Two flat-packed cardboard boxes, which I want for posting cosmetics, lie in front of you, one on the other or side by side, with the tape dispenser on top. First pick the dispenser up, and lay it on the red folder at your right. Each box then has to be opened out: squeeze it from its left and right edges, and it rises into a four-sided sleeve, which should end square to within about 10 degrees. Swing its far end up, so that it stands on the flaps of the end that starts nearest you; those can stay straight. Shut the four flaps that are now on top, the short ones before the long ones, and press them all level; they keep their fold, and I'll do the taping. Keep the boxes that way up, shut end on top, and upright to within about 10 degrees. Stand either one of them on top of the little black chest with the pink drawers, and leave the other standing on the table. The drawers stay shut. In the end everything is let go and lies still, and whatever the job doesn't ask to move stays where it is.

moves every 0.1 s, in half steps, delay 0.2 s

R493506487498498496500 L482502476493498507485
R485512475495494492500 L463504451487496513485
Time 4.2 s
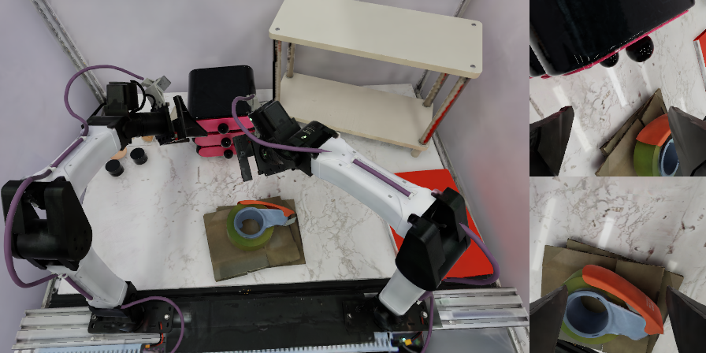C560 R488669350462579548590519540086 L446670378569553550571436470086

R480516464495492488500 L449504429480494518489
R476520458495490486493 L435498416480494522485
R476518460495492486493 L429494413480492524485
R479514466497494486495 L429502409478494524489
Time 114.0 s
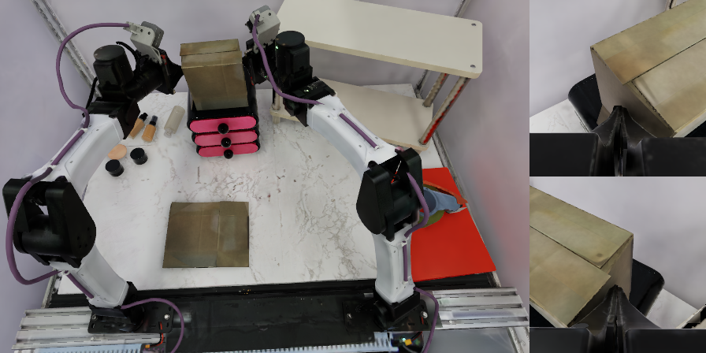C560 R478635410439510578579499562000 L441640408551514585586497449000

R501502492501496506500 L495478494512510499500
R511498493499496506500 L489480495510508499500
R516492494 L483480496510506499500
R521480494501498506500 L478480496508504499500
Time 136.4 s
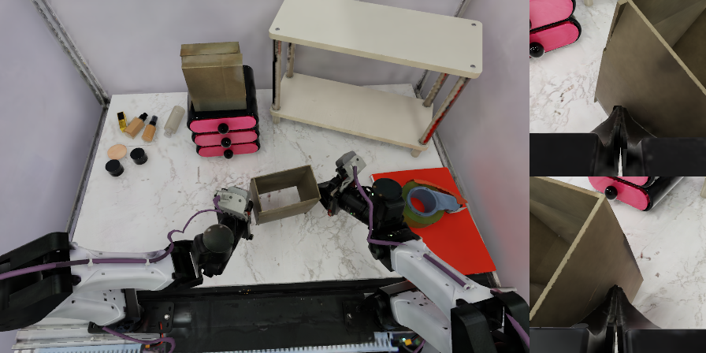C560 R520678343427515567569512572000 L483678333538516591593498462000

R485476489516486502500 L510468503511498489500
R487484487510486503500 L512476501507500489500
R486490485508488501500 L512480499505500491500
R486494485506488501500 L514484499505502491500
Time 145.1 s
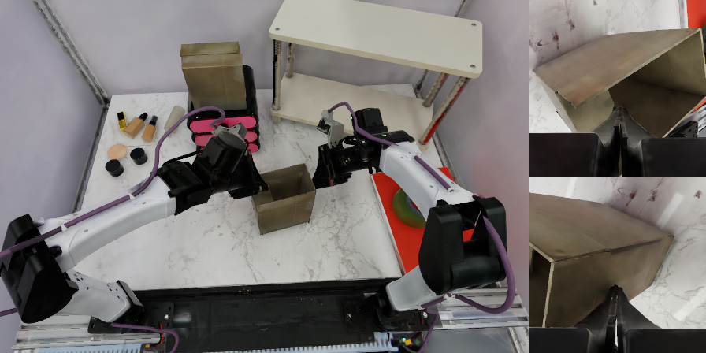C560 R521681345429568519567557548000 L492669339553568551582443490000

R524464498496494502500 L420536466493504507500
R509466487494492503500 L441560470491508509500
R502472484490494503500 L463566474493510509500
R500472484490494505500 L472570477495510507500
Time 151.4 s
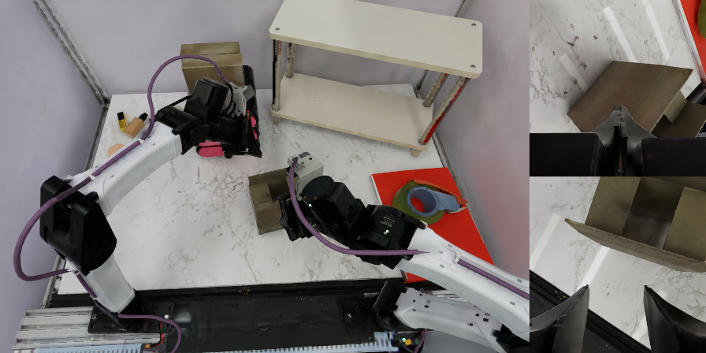C560 R504665317452561563584512553054 L491666361568567530573445458000

R533482531545556506500 L496506464490518503500
R538476540531544511500 L495496466492514501500
R534480537523534510500 L495494472494512499500
R525488526517524506500 L498490476496510498500
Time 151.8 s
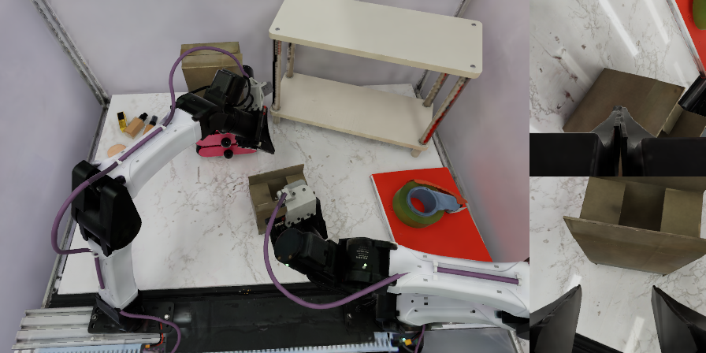C560 R503667315467547582592498538061 L497668363569569522569445453000

R522494520515520505500 L498490482498508498500
R522496518512518503500 L499490488
R520496516510516503500 L499488494
R515492513508512503500 L500488498
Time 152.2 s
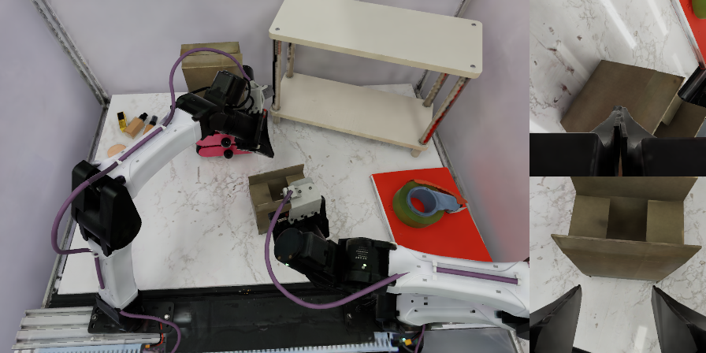C560 R505665317472543586595499532061 L497668361570569517567444452000

R511492509506508501500 L500488500
R507494505504504502500 L500490500
R504498502 L498490500
L500492500
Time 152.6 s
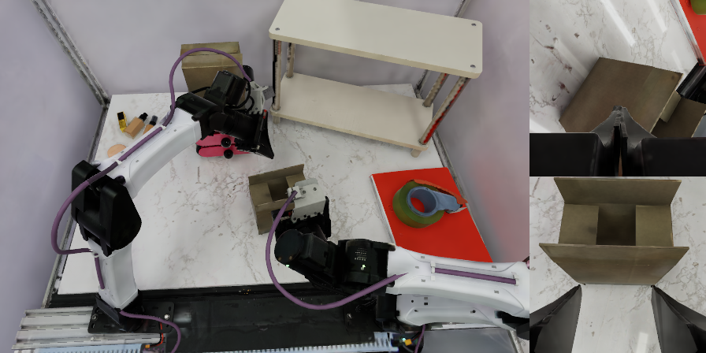C560 R506665319476539589596500527061 L497668360570569516567444451000

L500496502
hold
L500506504
L500506504
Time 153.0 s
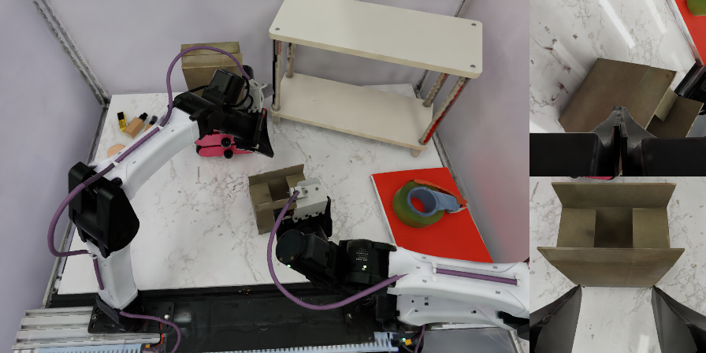C560 R507664319476538589597500526061 L497666360571568517566444450000

L500506504
L500506502
L500506502
L500504502
L500504502
L500504502
L500504502
R493522515 L507512491
R489542529500502498500 L516520478498500500500
R484550542 L517524466498502500500
R474542543 L518522456
R468516539503496506500 L514506456498502498500
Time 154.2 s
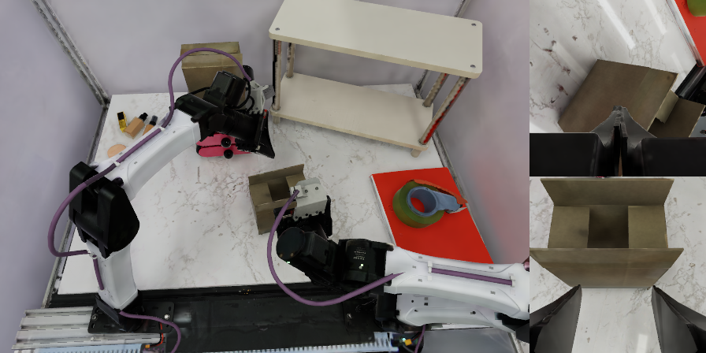C560 R508668321479539590597498524061 L498668359571568516566444450000

R468496537503496510500 L510496459498500498500
R473488527505496510500 L508494461496500498500
R478488520503496508500 L504502457492502501500
R481488512503496508500 L504508455490502501500
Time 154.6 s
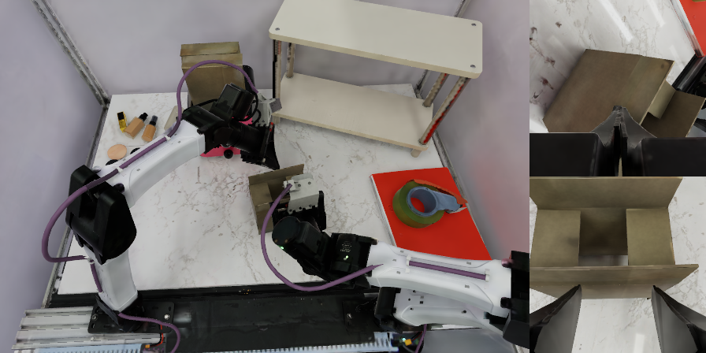C560 R506673327481539590598497522061 L501670352571569513565443449000

R485488510503498508500 L503514447486504503500
R485490508503498506500 L503516445488504503500
R487490507503500506500 L501518448488502505500
R486492505 L498522456490500505500
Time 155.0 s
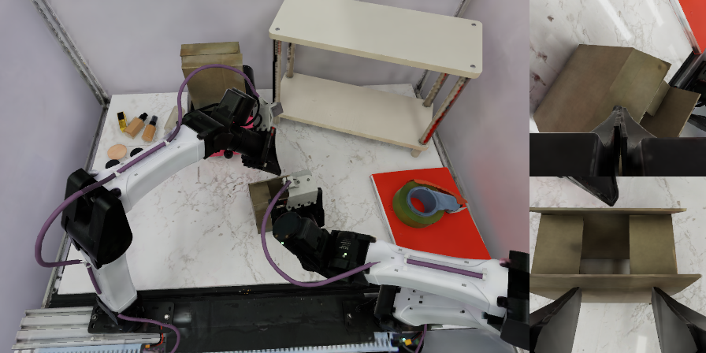C560 R505673328479539590597498523061 L501671349571569512564442450000

R488492505 L496524464492498505500
R490494503502498504500 L495530474495496507500
R492494501 L494532480497496506500
R496496496500498500500 L493540487499494508500
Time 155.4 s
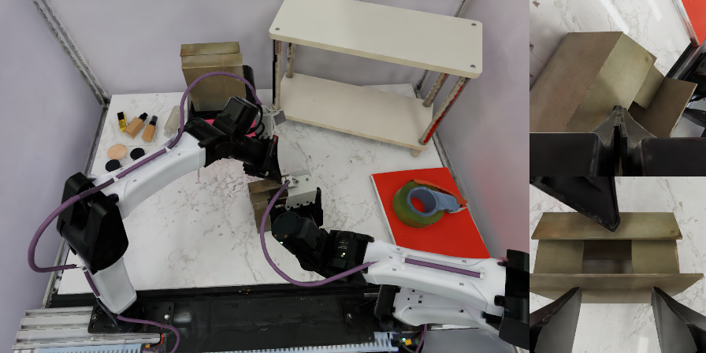C560 R504673329479538590597499523062 L502672344571570510564442450000

R497502494 L489546491501492508500
R499504492 L487548493501492510500
R499504492498496498500 L485554495501492512500
R499504492 L485554495497494512500
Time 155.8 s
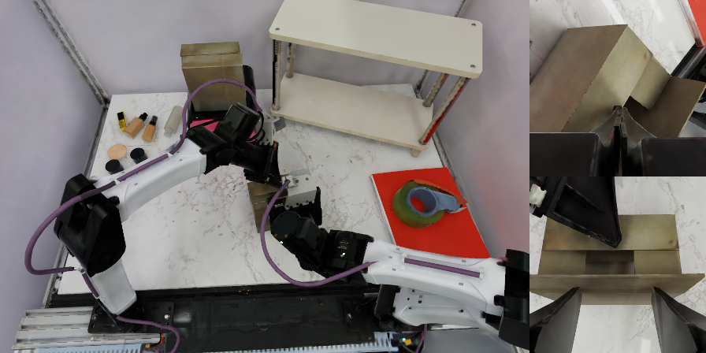C560 R504672329478537590597500523062 L502675342571570512565442451000

R501504494 L485552493495496515500
R501504490 L485534495495496513500
R503502488 L488514497495496511500
R502500482 L491488507499496508500
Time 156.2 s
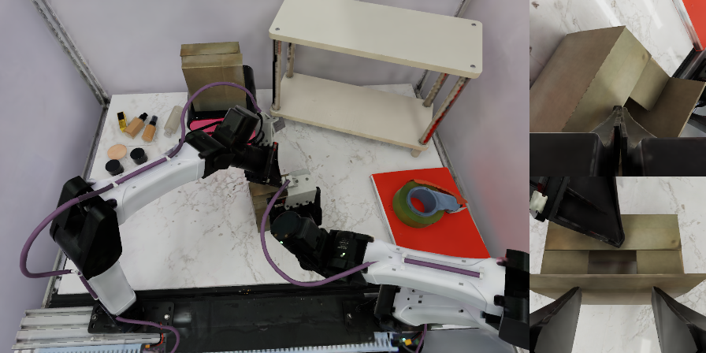C560 R504672329478537590597500523062 L503675343572568514564442450000

R506496479 L492460517500498504500
R508494475 L486462546
R510492477 L482480564
R512492483 L474512565496500504500
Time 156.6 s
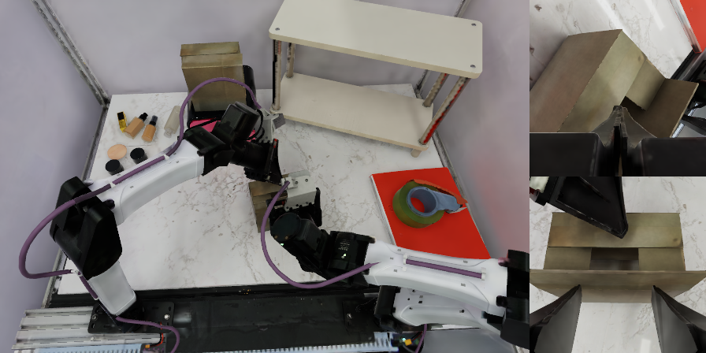C560 R504672328477538590597500525062 L503671344572567516565443449000

R513488487 L469550553491502509500
R511484491500506500500 L475560533489504509500
R509480493502506500500 L485548528492506505500
R508480495502506500500 L490532519496506502500
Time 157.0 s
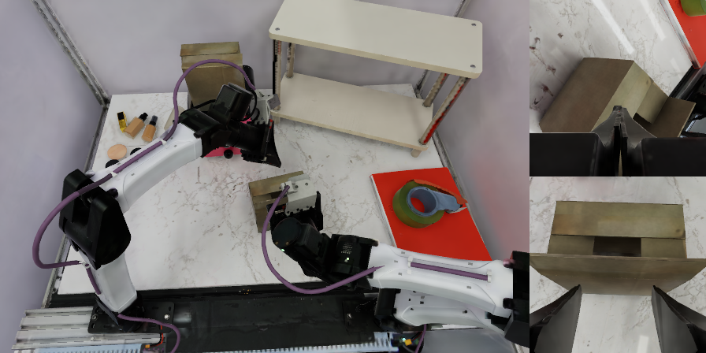C560 R504673325476539589596499527062 L501669354572567519566444450000

R506476497502506502500 L491530513496506500500
R506476499502506502500 L495528509
R506476499502506504500 L497534506
R506478499502506504500 L497540506
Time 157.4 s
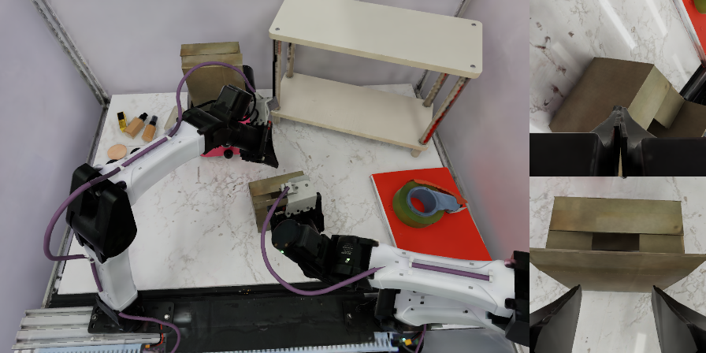C560 R504672324476540589596498527062 L500673356571568518566444450000

R506478499502506504500 L494546505
R506476499504506504500 L492552503
R504474500504504504500 L492552503494502503500
R504478500504504504500 L492546503
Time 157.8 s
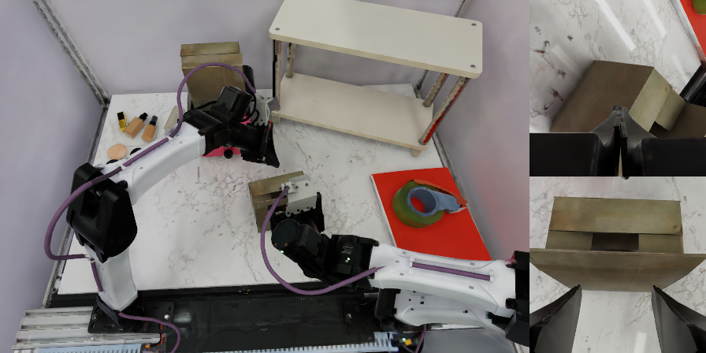C560 R505672324477540589596498526062 L500674357572567518565444449000

R504486500 L492540503
R504496500 L492534503
L492534503
L492534501494502503500
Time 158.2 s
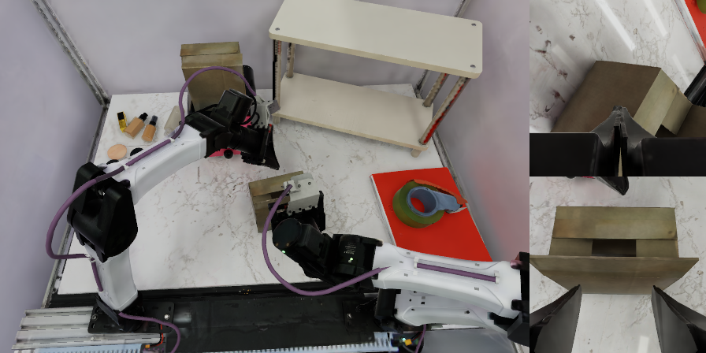C560 R505669324477538590597499525062 L500676357572567518565444449000

L490534501494502505500
L492532499494502505500
L494520499
L498508498
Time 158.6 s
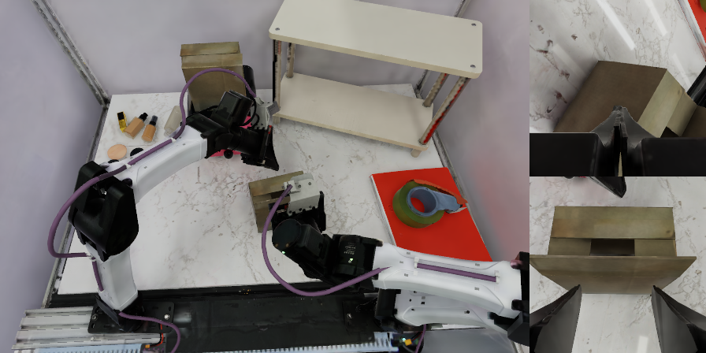C560 R505669324478538590597499524062 L500678357572568517565444450000

L500498498
hold
hold
hold
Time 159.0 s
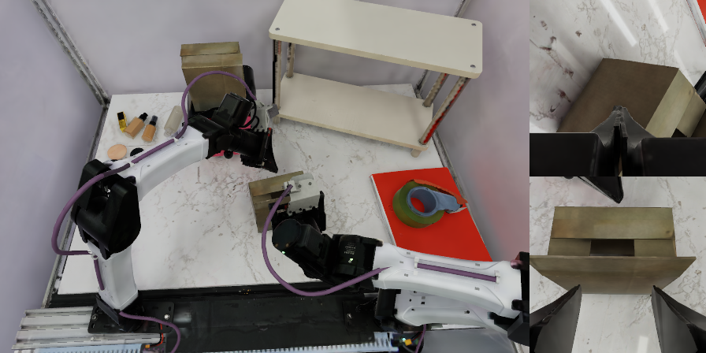C560 R505669324478538590597499524062 L499680357571569516565444450000

hold
hold
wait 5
L500496502
L500496502
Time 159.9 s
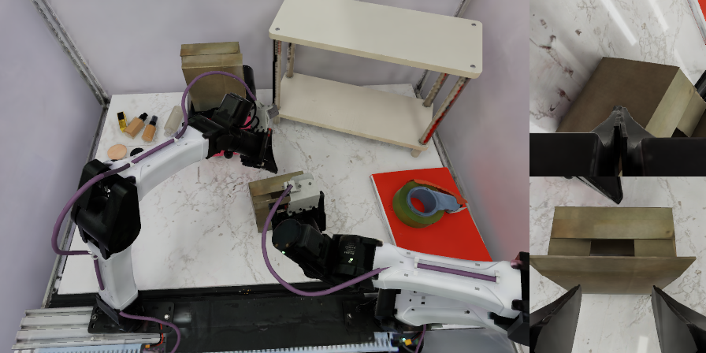C560 R505669324478538590597499524062 L499680357571569515566444450000

L500496502
L500496502
L500496502
L500496502
R495500513 L503498494
R492500525500502500500 L506500483500504498500
R489500533 L508500477
R485502534500502500500 L509502471498506498500
R487504527 L511502465496506498500
R486504521498498500500 L510500463496506498500
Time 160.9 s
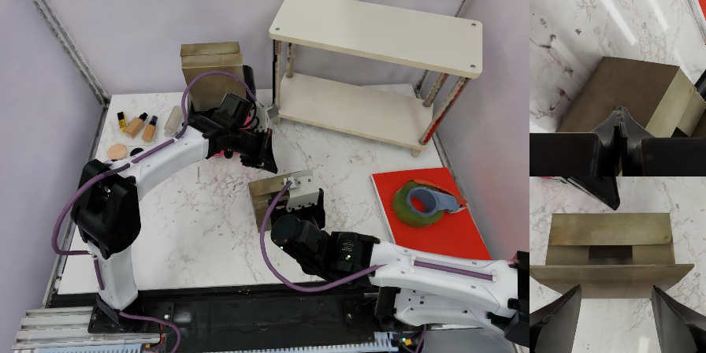C560 R505669327480538590598499522062 L499681357571569515566443450000

R488506519 L510498461494508497500
R490508519498496498500 L512498459492508497500
R490512521 L510494459492508497500
R492512521498496496500 L508496459492506499500
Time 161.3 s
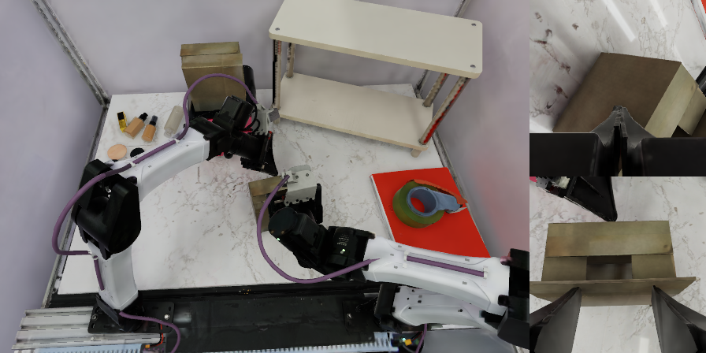C560 R504669330481538591598499520062 L500682355571569513565443450000

R492516525 L506496461492506499500
R493518527498496496500 L506496463492506499500
R493518527496496496500 L507496465494506499500
R492520525496496496500 L507496467494504499500
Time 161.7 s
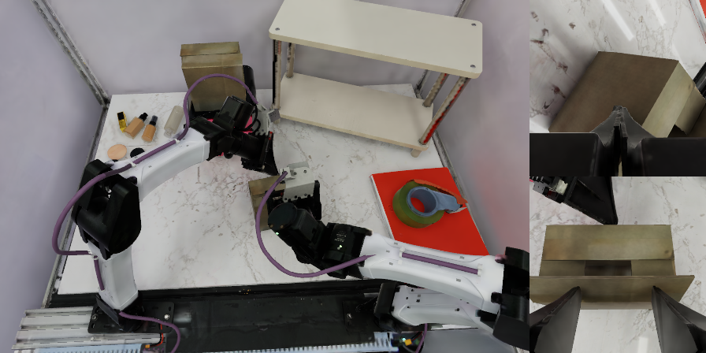C560 R504670332481538590598499521062 L500682355571569512564442450000

R494516521498496496500 L505496469496504498500
R493510515500494498500 L505496473
R493504511 L504494480498502498500
R493500507 L503494486500500500500
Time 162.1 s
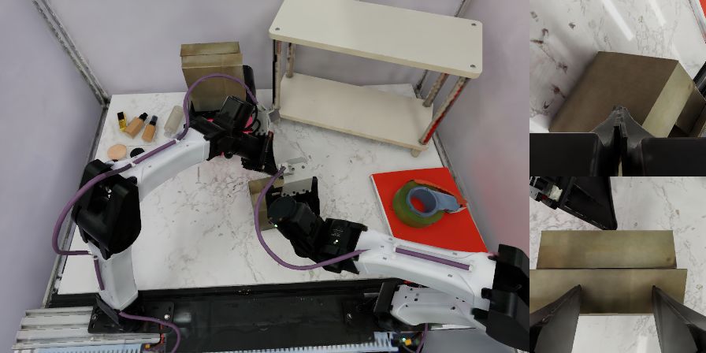C560 R504671334482539590598498521062 L500682355571569512564442450000

R492498503500496500500 L501494492502500500500
R492496503500496502500 L500492498504498500500
R490494503 L500492502506498499500
R492494503 L502492500506498499500
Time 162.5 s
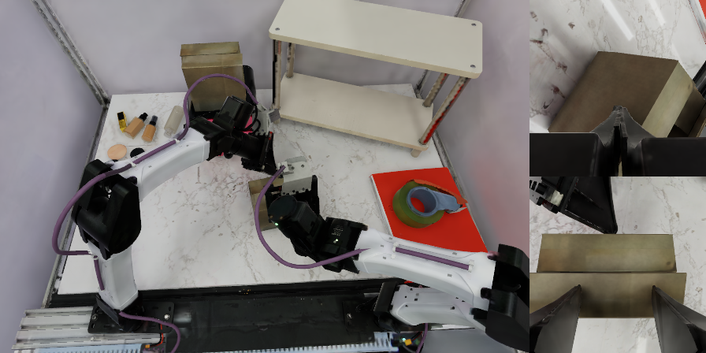C560 R503671335481539590598498521062 L500681355572569512564442450000

R492496503 L502492498506498499500
R494498503 L502492498506498499500
R496502502 L502492498506498499500
R496502502 L502492498506498499500
R496502502 L502492498506498499500
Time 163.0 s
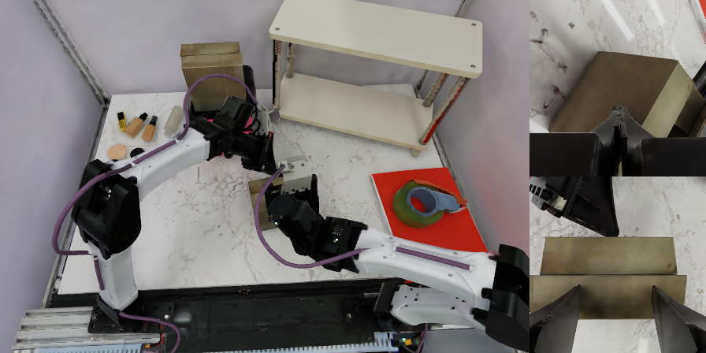C560 R503670335481538590598499521062 L500681355572569512564442450000

R494500501 L502494498
R496500502 L502492498
L502494498
hold
L502502496
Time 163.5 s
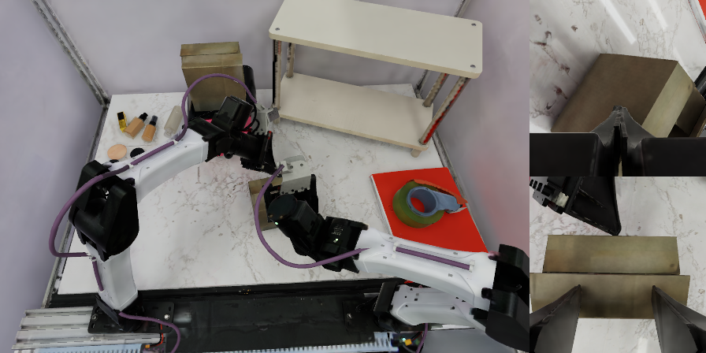C560 R502670335480539590597499523062 L499681355571568515565443449000

L502504496
hold
hold
hold
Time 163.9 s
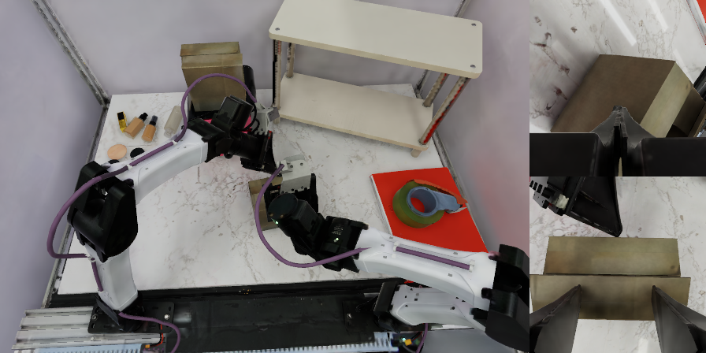C560 R502670335479539590597499523062 L500680355572568515565444449000

R502514502498500498500 L503504490496502500500
R504526504497500494500 L504506478492506501500
R507536505495500492500 L504504478492506501500
R509546505493498491500 L504504480492504501500
R510554503493498489500 L501504486494504501500
R512562501491496487500 L499502492496502500500
R512568495491496487500 L498502496
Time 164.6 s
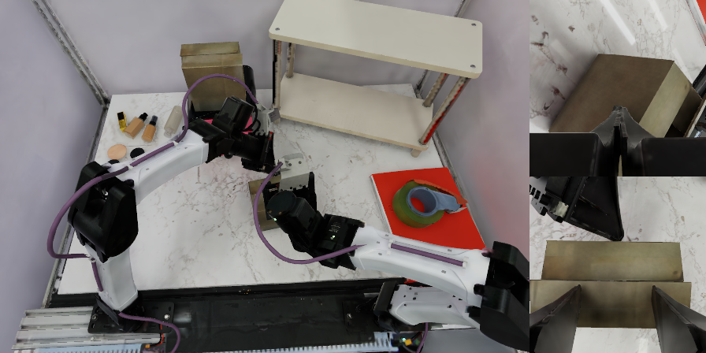C560 R502672337480539590597499523062 L500680354572568515565443449000

R513568493491496487500 L496502502500500500500
R515560490491496487500
R517558488490496485500
R519552486490496485500
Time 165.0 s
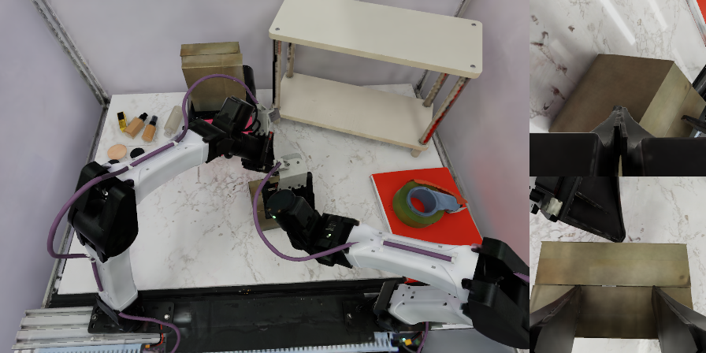C560 R501675339479539590597499523062 L500680354572568515565443449000

R519550484490496485500 L498500500
R515520484493498489500 L498500502
R511492487495500492500 L498498502
R507464487498500496500 L495486509
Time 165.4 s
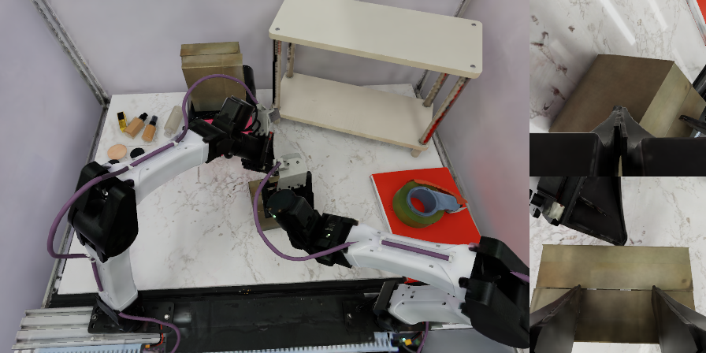C560 R501675339479539590597500523062 L500681354572568515565443449000

R505438487500500500500 L489474515
R505436489 L478450526
R511448487 L470426537
R515478484 L467434535
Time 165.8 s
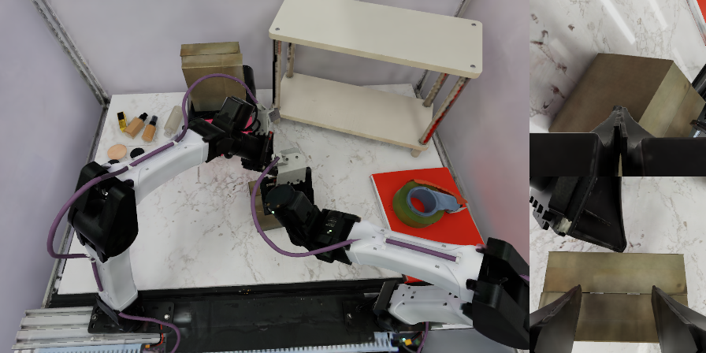C560 R500669340478539590597500523062 L500679355571568515565443449000

R520492474495500492500 L458450500502494504514
R523492466495500494500 L450472463503488508511
R519488468 L453482452503488508510
R521484466496500498505 L452466446513482505514
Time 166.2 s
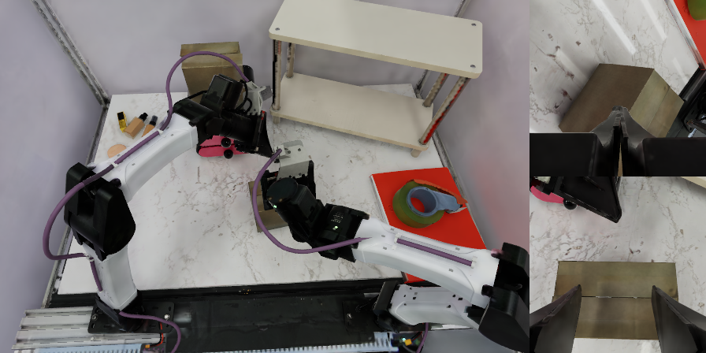C560 R501664339478538590597500524062 L496669359572567519566444449006

R523488466496500498505 L459462450518476502514
R526492463494500497500 L458480442517472504511
R523496468 L472484463514476503500
R521496472 L478482480516478500515
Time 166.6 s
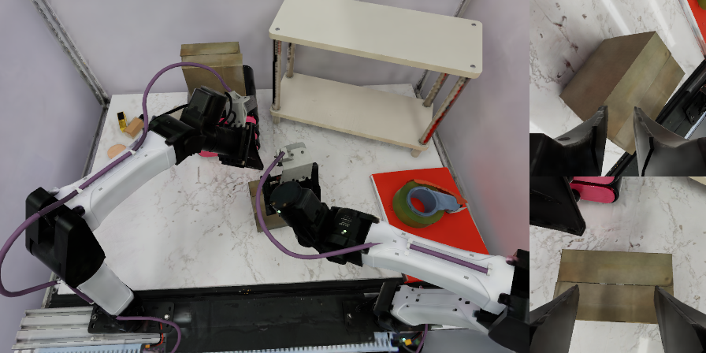C560 R502661335476540589596500526066 L487665349568568528571449452024

R520498474496502498500 L481490490514478503515
R520500476 L481498486510480503511
R520496478498502498500 L483494488508482503500
R518496480 L487490491508484501500
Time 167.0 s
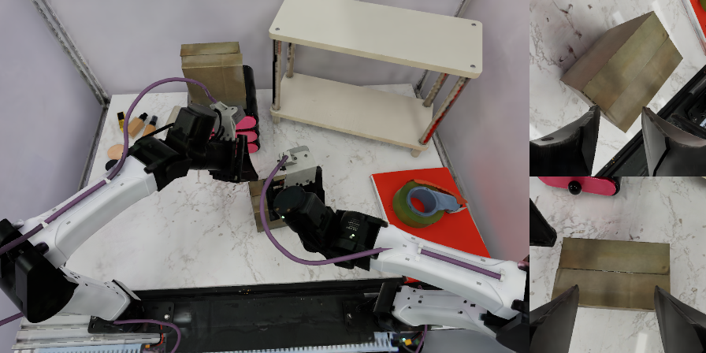C560 R503661332475542587596499528066 L483662341564566538575453455039

R516496482 L490494497508486501500
R515496484 L490500499506488501500
R515496486498504498500 L492500499506488501500
R515496486 L492498499506488501500
